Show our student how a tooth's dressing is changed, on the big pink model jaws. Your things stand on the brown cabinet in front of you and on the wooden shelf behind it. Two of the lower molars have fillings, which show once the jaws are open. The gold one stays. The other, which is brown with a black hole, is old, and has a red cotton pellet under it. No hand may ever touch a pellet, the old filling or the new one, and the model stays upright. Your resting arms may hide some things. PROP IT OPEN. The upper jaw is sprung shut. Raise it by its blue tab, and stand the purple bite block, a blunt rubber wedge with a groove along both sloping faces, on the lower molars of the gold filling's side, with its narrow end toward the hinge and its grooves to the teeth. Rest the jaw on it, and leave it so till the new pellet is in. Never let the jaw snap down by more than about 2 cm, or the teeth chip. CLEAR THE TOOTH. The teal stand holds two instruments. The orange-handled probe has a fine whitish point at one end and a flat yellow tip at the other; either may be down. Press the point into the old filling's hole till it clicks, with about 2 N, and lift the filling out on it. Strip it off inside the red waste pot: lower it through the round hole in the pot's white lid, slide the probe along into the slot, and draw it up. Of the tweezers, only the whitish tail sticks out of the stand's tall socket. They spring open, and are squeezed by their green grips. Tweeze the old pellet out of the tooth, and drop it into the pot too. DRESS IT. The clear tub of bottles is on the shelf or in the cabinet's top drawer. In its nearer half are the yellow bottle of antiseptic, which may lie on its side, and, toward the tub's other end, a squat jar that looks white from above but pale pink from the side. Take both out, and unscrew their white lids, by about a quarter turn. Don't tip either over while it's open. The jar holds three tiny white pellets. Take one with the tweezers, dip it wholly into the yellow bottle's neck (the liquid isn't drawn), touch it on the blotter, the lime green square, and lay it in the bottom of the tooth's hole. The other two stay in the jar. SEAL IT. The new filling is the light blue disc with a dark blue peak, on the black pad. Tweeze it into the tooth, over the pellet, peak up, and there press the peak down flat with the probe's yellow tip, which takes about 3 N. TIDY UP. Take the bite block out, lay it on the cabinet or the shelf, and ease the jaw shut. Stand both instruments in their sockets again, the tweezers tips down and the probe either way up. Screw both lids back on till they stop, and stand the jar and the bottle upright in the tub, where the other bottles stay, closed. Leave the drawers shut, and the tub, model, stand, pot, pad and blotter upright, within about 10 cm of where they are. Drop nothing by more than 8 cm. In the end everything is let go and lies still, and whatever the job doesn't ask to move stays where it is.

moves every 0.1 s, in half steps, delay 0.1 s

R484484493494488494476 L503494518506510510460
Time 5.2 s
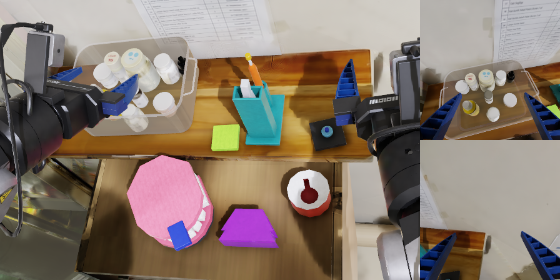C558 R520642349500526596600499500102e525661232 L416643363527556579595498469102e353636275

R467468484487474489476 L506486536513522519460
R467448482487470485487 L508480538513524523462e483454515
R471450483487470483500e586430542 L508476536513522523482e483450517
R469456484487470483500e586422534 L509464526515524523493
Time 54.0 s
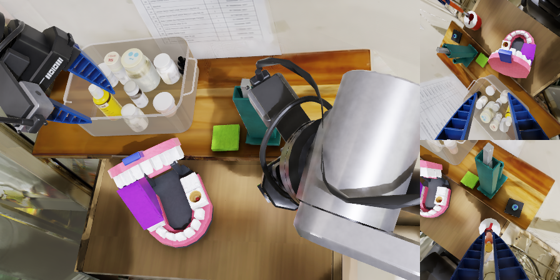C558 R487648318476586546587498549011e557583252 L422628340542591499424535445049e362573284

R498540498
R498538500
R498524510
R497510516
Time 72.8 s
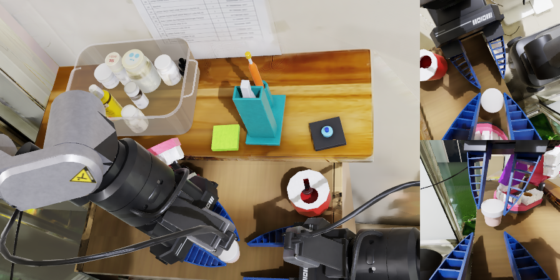C558 R462681296406530515515499599047e557636230 L456672298540588476450500414036e368600293

L502514498500504500490
L502514498
L502510500
hold
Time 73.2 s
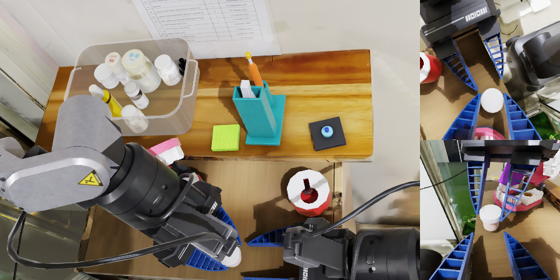C558 R462681296406530515515499599047e557636230 L456675297539588475448499415036e368601294

hold
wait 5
R488504503 L500506498
R478508505 L502510496502500502490
R476506503 L502512494
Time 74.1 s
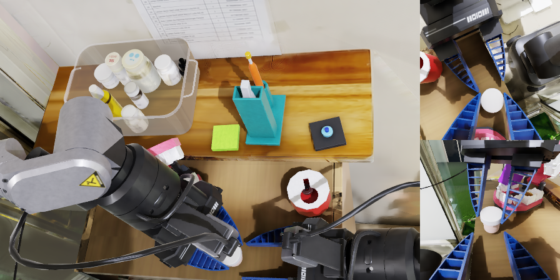C558 R460682296406530515515499599047e557637230 L456676297539589476448500415036e368602294

R486502503 L502504496
R488502503 L500502498
R486504503
R484504501 L500504498
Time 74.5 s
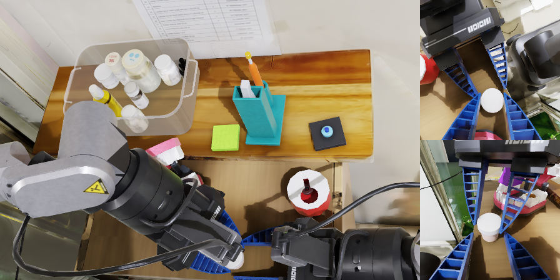C558 R457683297406530515515499599047e555638231 L456677297539589476448500415036e369602294

R484504503
R484504503 L500504498
R490502502
R496500500
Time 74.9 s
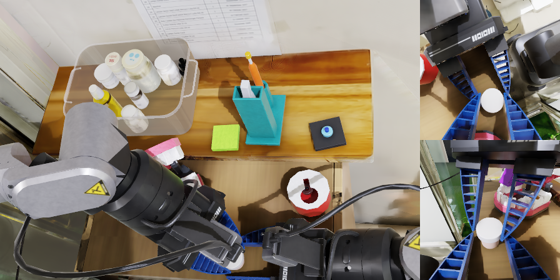C558 R455684297406530515515499599047e554639233 L456678296539589476448500415036e369602294

hold
hold
hold
R498500500500500498460
R498500500500500498460
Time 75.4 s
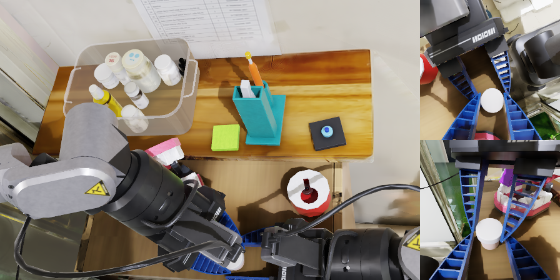C558 R454684297406530515515499599040e554639233 L456678296539589476448500415036e369603294

R500498498500498500468
R498498498500498500473
R498500500500500500473
R498500500500500500473
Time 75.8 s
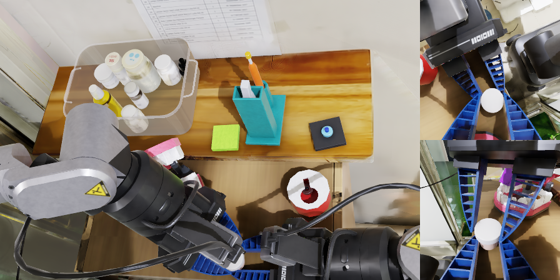C558 R454684297406531515515499599028e554639233 L456678296539589476448500415036e369602294

R498500500500508500490 L500500502500490502490
R500500500500518500490 L500500502500480502490
R500500498500520502490 L500500500500478500490
R500500496498520502490 L500500498500478500490
R500500496498522500490 L500500498500478500490
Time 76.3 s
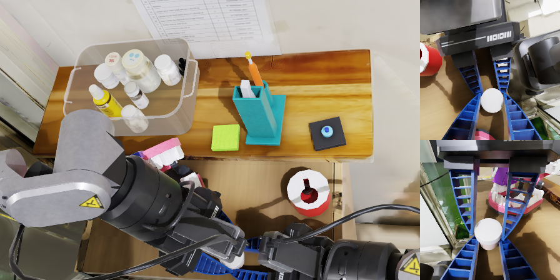C558 R454684298408530526527499596028e556638228 L456678297541589482461499408036e367601293

R500500496500520500490 L500500496500478500490
R498500494500520500490 L500500498500478500490
R498500496500520500490 L500500498500478500490
R498500494500520500490 L500500496500478500490
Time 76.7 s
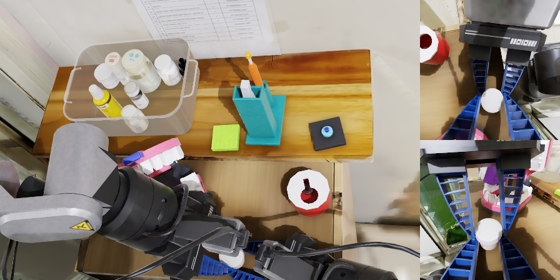C558 R455684298414530541542499591028e559636225 L457678297544589489478499403036e365600292

R498500494498520500490 L500500498500478500490
R498500494500518500490 L498500498500478500490
R498500494502516498490e507454558 L498500498500478500490
R498500494500518498490e500472544 L498500498500478500490e494506498
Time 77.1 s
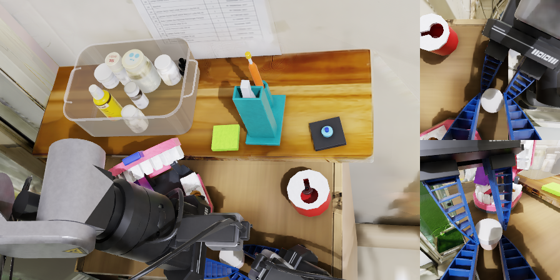C558 R455684298421530554556499583028e561629229 L457678297545589497495499400036e363598292

R498500496500518500490 L500500498500478500490e496508498
R498500496500518500490 L498500498500478500490
R498500498500520500490 L498500500502478500490
R496500498500520502490 L498500500500476500490
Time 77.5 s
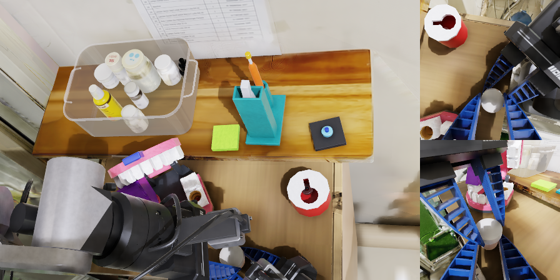C558 R455684298430530565568498573028e561628234 L457678297545589505513499401036e363599291

R496500496498520502490 L498502498500478502490
R498502496498520500490 L498502498500478502490
R498500498500520500490 L498500498500478500490
R496500496500512502490 L500492498500488500490
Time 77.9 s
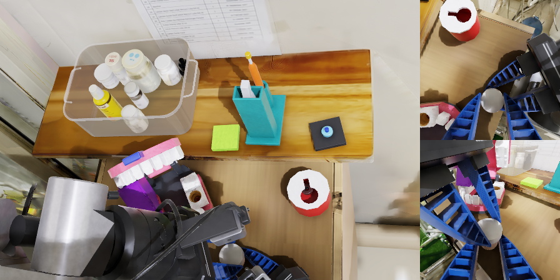C558 R455684299441530575578498562028e558633234 L457678297544589513531499405036e364599292

R498500496 L500486498
L502480500
L502478502
L502480502
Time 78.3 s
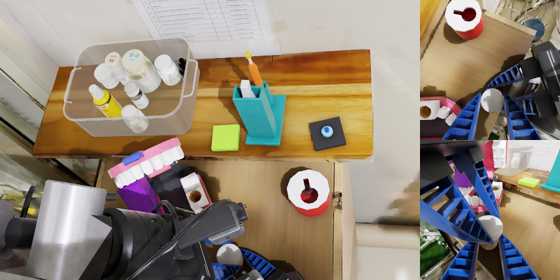C558 R455684298443530577580499560028e556636234 L456676297543589514534499406036e364598292

L502482502
L502482502
L502482502
L500488502
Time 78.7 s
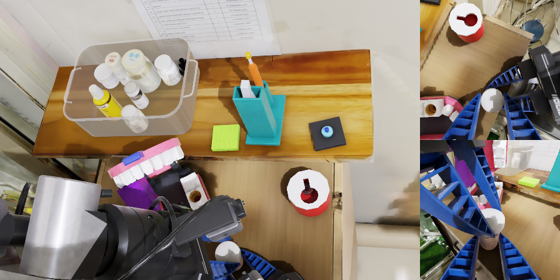C558 R455684298443530577580499560028e556636234 L457673297543589514534499406036e364596292

L500494500
L500496500
L502496500
L502496500
L502496500
hold
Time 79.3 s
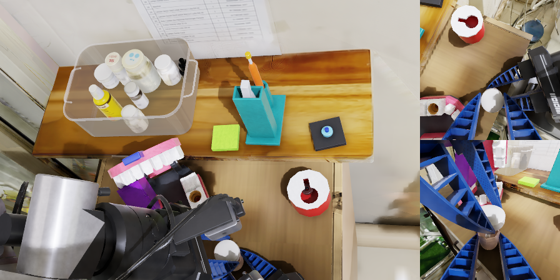C558 R455684298443530577580499560028e556636234 L457672297543589515534499406036e363596291

R500500500500500500520 L487486523500490500490
R500500500500500500520 L472474547500480500490
R513488481500500500516 L499498556502476500490
R528476463 L530528549502474500490
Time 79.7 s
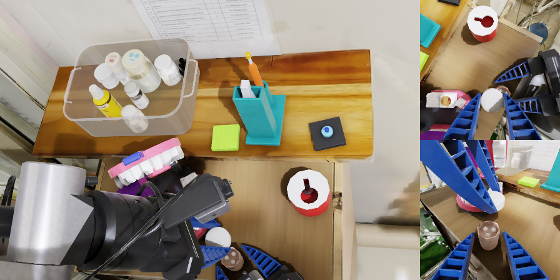C558 R455683298443530577580499560046e557635233 L454669303542589519542499409036e363595291

R530476454 L538540534500478502490
R517488471 L519526519498488502490
R505498488 L515526511498494500490
L515530511500492500490
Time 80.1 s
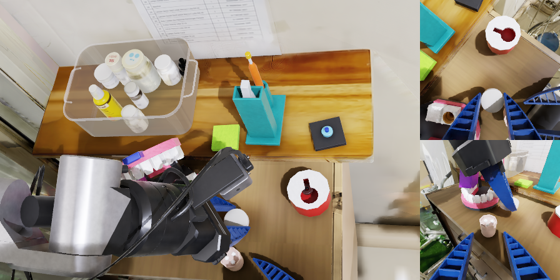C558 R460680292443530577580499560046e561631228 L460674310539589524554500416036e370598294

L514532507500492500490
L512526507500494502490e516534505
L508522506e512534503
L512516503498496498490
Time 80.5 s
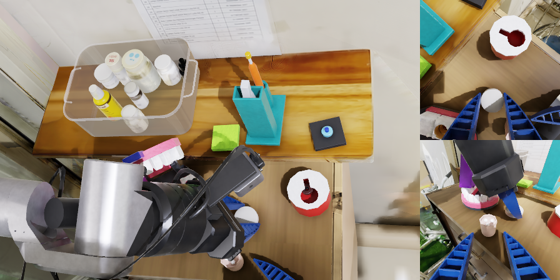C558 R460680291443530577580499560046e561631228 L463680312537589527558500419036e374603296

L506512504
L504512502
L502516500
L500520498
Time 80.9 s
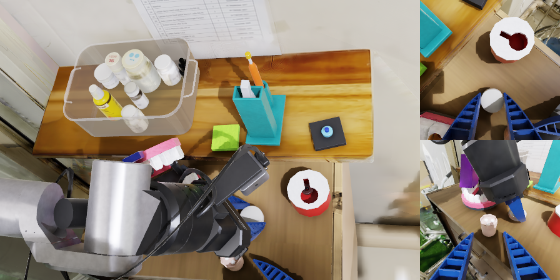C558 R460680291443530577580499560046e561631228 L464682313537589527559500419036e375606296

L498516498e500526498
L500508498e500522498
hold
hold
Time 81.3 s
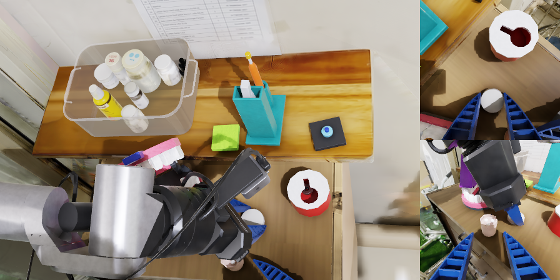C558 R460680291443530577580499560046e561631228 L464684312537589527559499420036e375609295

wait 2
L500502500500500500515
L500500500500500500515
L500500500500500500512
hold
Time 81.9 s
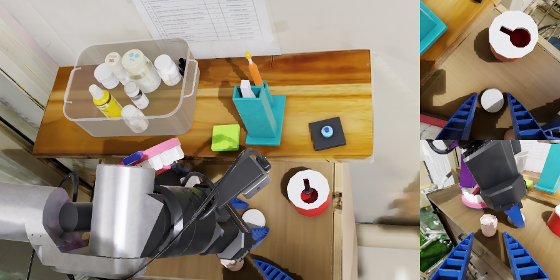C558 R460680291443530577580499560046e561631228 L464684313537589527559499420049e375609295

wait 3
L490474493
L479448485
L486458493
L496486500
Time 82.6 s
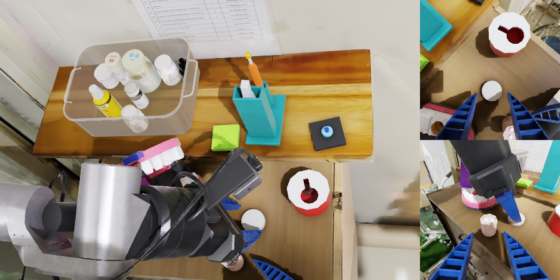C558 R460680291443530577580499560046e561631228 L462678311537589526559499419050e373607295

hold
hold
L511458511500498500476
L521416523500498500476
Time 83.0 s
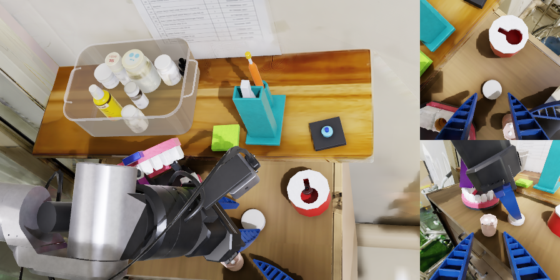C558 R460680291443530577580499560046e561631228 L461677311536589526559499420044e372605295

L514394541502498500487
L492400548500494500500
L465414560500490500500
L447428563500490502500
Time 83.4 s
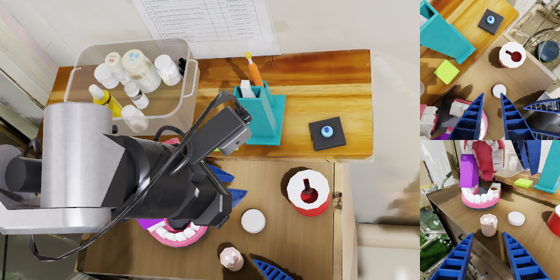C558 R460680291443530577580499560046e561631228 L461658318535590526562499421026e373595295

L443446555500490502500
L448458547500492500500e469464482
L450466543498494500500e473464481
L446470545500492502500
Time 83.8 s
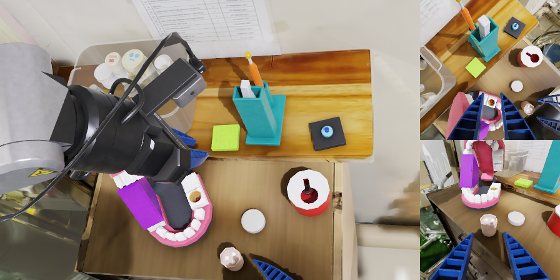C558 R460680291443530577580499560046e561631228 L450647329533591527566499424026e367589292

L444472541500492502500
L444474539498494502500
L444476541498492502500
L442480541498492500500
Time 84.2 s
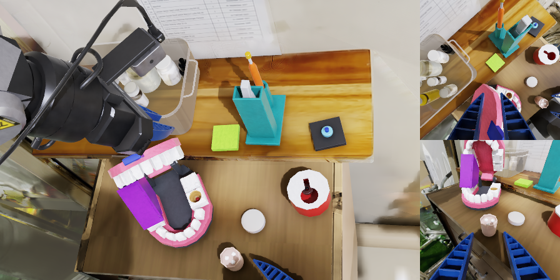C558 R460680291443530577580499560046e561631228 L439642337530591528569500428026e362585289

L442482539498494500500e481480483
L438488539498492502500e483480483
L436490539500492502500
L436494535498492502500
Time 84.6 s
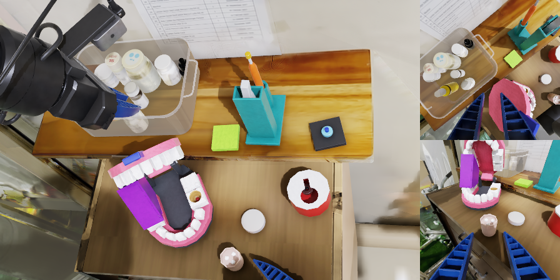C558 R460680291443530577580499560046e561631228 L427639345528592528572500430026e359583286

L434500535498492502500
L434502535498492502500
L434504533498492502500
L434504533498492500500
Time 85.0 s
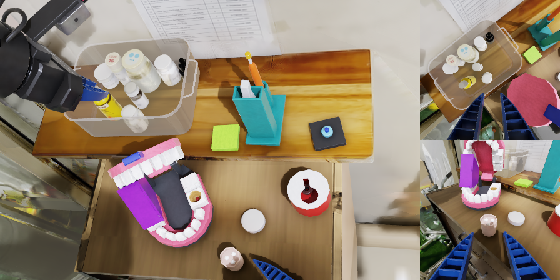C558 R460680291443530577580499560046e561631228 L414638353525592529575500434026e356583285

L435506531498494500500e496492494
L441508529498494502500e500490496
L459502522498494502500
L481516515
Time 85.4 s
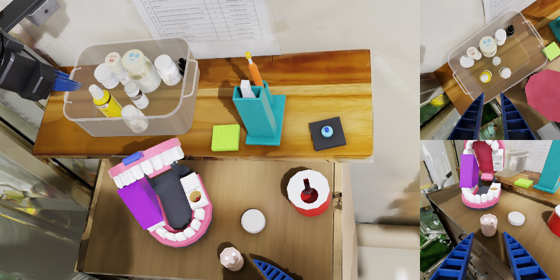C558 R460680291443530577580499560046e561631228 L402639359523593529578500437026e355583284

L497528512
L497532510
L497524510
L496520508
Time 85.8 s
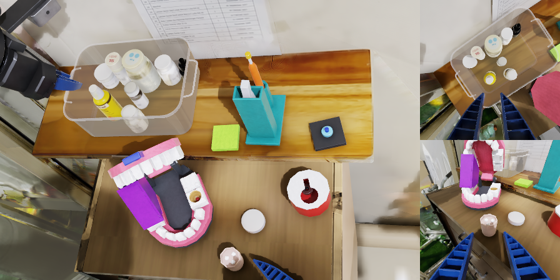C558 R460680291443530577580499560046e561631228 L400643361523593528578499437026e356584285

L498518506e506494502
L496518506e506492502
L496514506
L498512506500498502500
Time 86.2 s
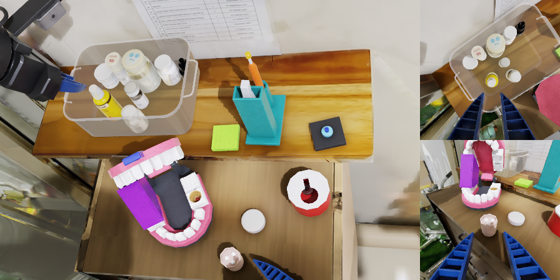C558 R460680291443530577580499560046e561631228 L400647363523593528578500438026e357584286

L500512506
L498508504
L498504500
hold
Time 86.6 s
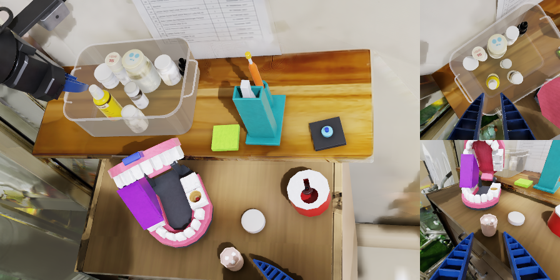C558 R460680291443530577580499560046e561631228 L400648364523593528578500438026e358585286

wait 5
L502518506
L506530510
L506534508
L504520504
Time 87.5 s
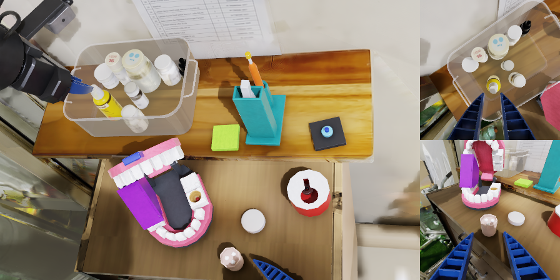C558 R460680291443530577580499560046e561631228 L401652365522593529579500438026e359586287

L504516502
L506516504
L506518504
L504516504
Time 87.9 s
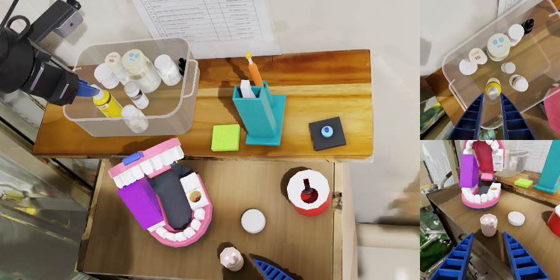C558 R460680291443530577580499560046e561631228 L401655366522593529579500438026e359587288

L504514504
L504514504
L504514504
L502508502
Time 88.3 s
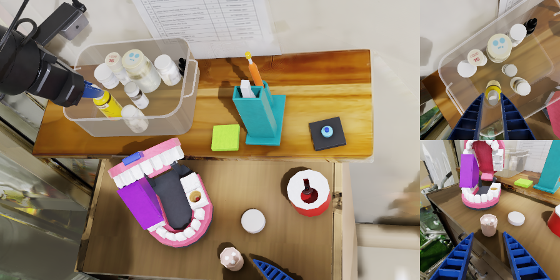C558 R460680291443530577580499560046e561631228 L402658367522593529579500438026e360589289

hold
hold
hold
L502502500500500500474
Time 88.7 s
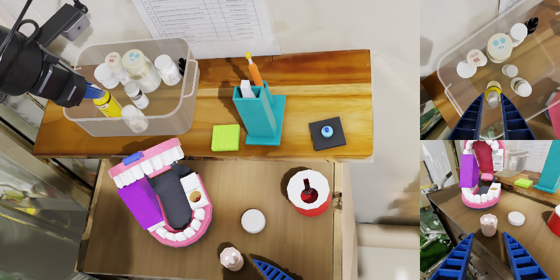C558 R460680291443530577580499560046e561631228 L402659367522593528579500438026e360589289

L502502500500500500474
L502500500500500500483
L500500500500500500483
L500500500500500500483
R477472529500484500500 L504476500
R455444556500468502500 L506452502
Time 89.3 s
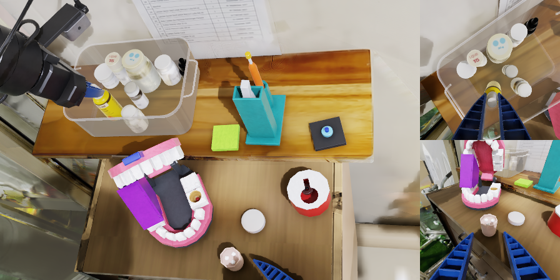C558 R459680291442531575579500561046e561629229 L402658367522593528579500438018e361589289

R464418578508462502500 L512428505
R482426577508462500500 L514418505
R500432576508464500500 L518414503
R508434574508464502500 L520412501502504498490
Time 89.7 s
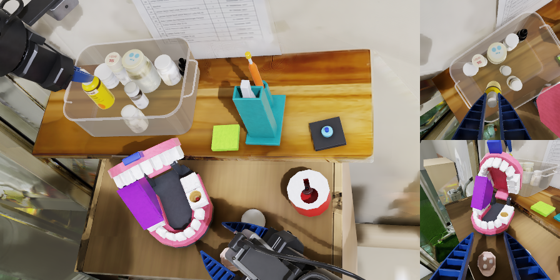C558 R452667303422530556559502581046e563616240 L403645367521594528579500439018e364584289

R519452567506468500500 L541442486502514498490
R525468561504474500500 L559472471502520498490
R520476549502480502500 L556488465500522500490
R528500549502480504500 L549482470500524500490
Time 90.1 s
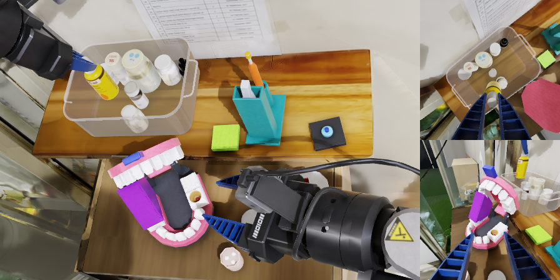C558 R455659314411528536538500593046e561617242 L412636363524593526572500431018e366580289

R539526550502474502500 L548478468500528498490
R536528546500482502500 L541482474502522498490e508478496
R532530538500488502500 L533482480502520498490e510476494
R533544528502486502500 L525480481500522502490
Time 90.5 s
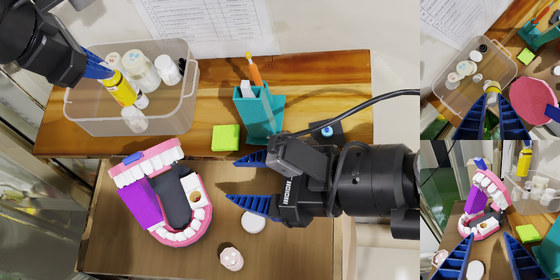C558 R461663321406527521522500598046e555625249 L421633357529593521559500419018e368578289

R538554530500486502500 L531478478500522500490
R523532523500492502500 L523486485500514498490
R509508516 L531478480502522498490
R500498504 L545470470502534500490
